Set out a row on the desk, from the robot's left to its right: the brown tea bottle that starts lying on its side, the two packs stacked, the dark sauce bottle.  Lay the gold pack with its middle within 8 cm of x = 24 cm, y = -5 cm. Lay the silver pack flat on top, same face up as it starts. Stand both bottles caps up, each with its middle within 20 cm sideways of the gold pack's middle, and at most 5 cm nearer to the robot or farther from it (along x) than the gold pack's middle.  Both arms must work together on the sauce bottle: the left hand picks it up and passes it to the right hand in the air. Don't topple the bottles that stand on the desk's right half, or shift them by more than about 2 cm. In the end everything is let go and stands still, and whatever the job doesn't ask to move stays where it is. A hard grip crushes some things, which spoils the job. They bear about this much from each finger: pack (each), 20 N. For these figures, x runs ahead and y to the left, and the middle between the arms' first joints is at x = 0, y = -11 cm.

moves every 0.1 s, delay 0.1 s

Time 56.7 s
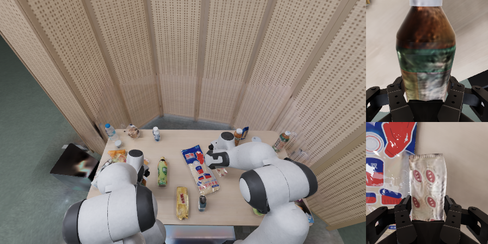C549 R559771384500600500590500543051e571629299 L425768336481594472581500442059e456621275

R481489486500504500500 L512497499506506487490
R473486481500505500500 L517497497509509483490
R464482475500506500500 L521496496511510480490
R462481474500507500500 L521496496511511479490
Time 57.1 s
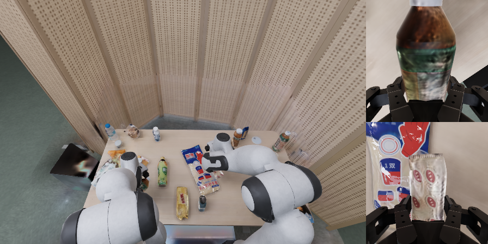C549 R550766379500600500592500538051e570627293 L430767336496598481574490433059e457621270

R462483473500506500500 L522496499511511478490
R461485473500506500500 L520495499511511478490
R460488473500507500500 L521495498511511478490
R459489473500507499500 L521495499511511478490
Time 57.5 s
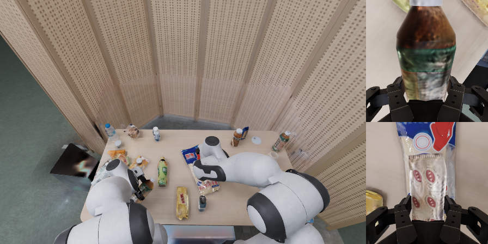C549 R533759368500600500596500529051e570624284 L439765335525597494557480420059e455621263

R459489473499507499500 L521495499511511479490
R459489473499507500500 L521495499510511479490
R462492473500507500500 L520495500510510478490
R464496472500507500500 L519495500511510478490
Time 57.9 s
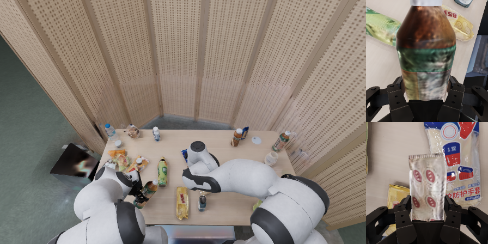C549 R516755357500600500598500519051e569623278 L448763334553585500535478409059e450621263

R472507468500507500500 L519496500511511479490
R478516466500507500500 L520495500510511479490
R485526463500507500500 L519495500510511479490
R486530462500506501500 L518495500510510479490
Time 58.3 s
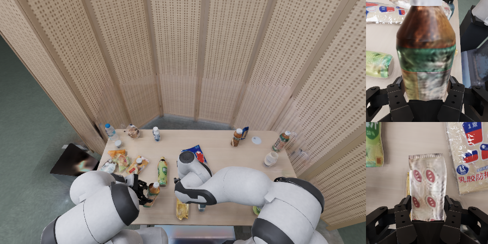C549 R505758343501600500600499508051e566623276 L456761333576564500513484402059e445622275

R489531468500505501500 L518496499510510479490
R491529474500505500500 L518496499510510479490
R495526486500503500500 L513504500507507485490
R496523493 L509511500505505489490
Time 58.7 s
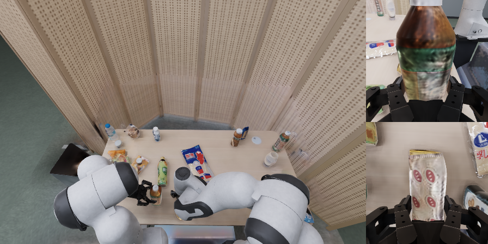C549 R500770330501600499600499501051e561624279 L463760332591540493494496400059e441627294

R499516499 L504515501503502495490
R500512501 L502515501
R499506502 L499510501
R500504501 L501504500
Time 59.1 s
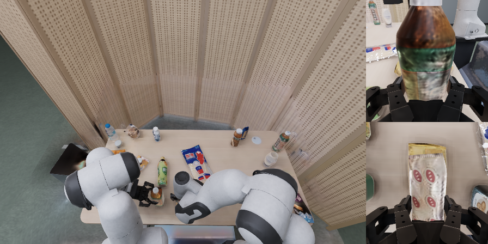C549 R500776329500600499600500501051e558626284 L465766332594534491491500400059e438633306

R499502500
hold
hold
hold
hold
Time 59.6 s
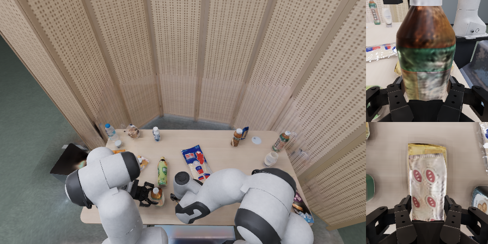C549 R500777330500600499600500501051e557627285 L465766332594534492491500400059e438633307

hold
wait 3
R500500500500501500523 L500500500500500500526
R500500500500501500523 L500500500500500500526
R500499500500500500520 L500499500500500500526
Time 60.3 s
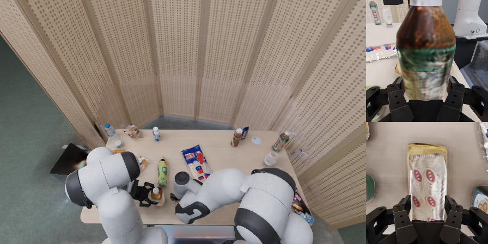C549 R500777330500600499600500500058e557627285 L465766332594534492491500400063e438634307

R500499500500500500511 L498500500500500500518
R500484500 L486494500500500500509
R501470500 L474488501
R501455499 L463481502
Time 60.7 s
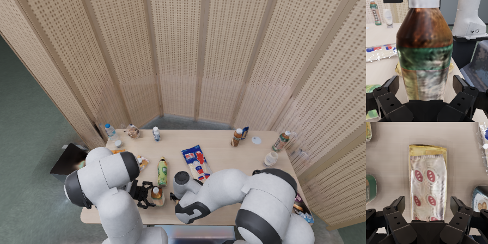C549 R499774330500600500600500500073e559626282 L462765332594534492492501400085e437633306

R502454498 L462480502
R502463498 L470484502
R501471499 L476488502
R500487498 L489494500
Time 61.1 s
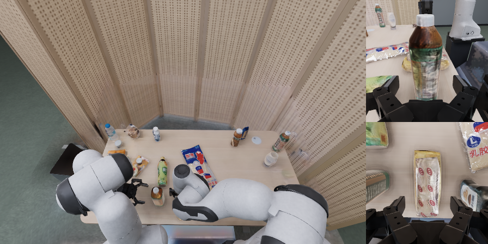C549 R500757330500600500600500500073e568622269 L448758333594534493492501400085e434632303

R500497498 L496498499
R500502498
hold
hold
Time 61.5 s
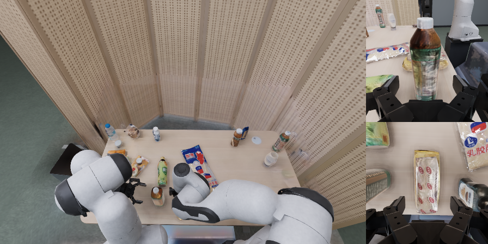C549 R500755330501600500600499500073e570621267 L446757333594533492492501400085e433632302

hold
hold
hold
hold
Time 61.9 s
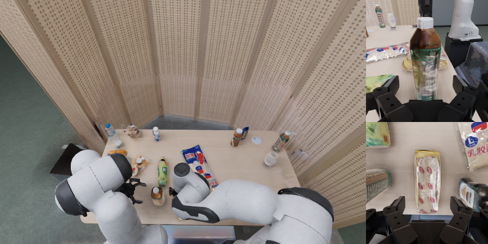C549 R499755330500600500600500500073e570621267 L446757333594533492491501400085e433632302

hold
hold
hold
hold
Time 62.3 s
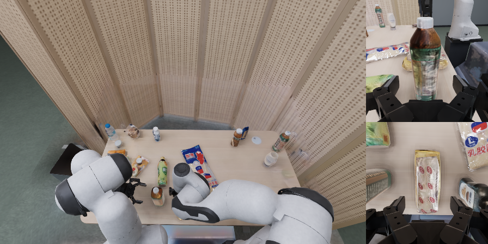C549 R499755330500600499600500500073e570621267 L446757333594533492491500400085e433632302

hold
hold
hold
hold
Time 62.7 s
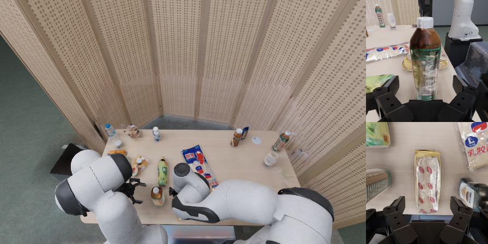C549 R500755330500600500600500500073e570621267 L446757333594533492491500400085e433632302

done
